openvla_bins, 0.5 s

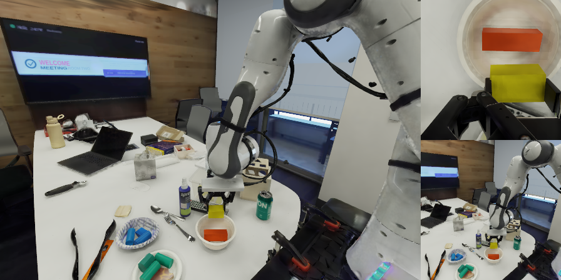R 22 268 722, -2 94 33, -100 0 -7, 60. Camera 609, 3 -94 -34

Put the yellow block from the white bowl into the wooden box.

167 81 168 129 106 120 58
